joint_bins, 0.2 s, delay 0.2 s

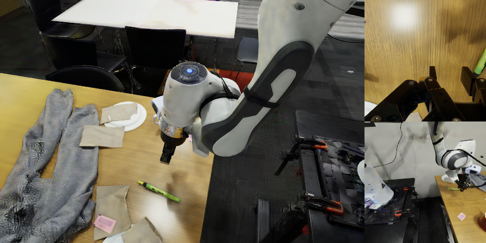R joints 9 38 -4 -119 -10 168 14, 617 48 99, 19 -7 -98, 0 100 -7, 39. Camera 477 427 668, 17 -68 -72, -97 -25 1

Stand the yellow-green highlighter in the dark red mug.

144 134 121 128 135 136 144 111
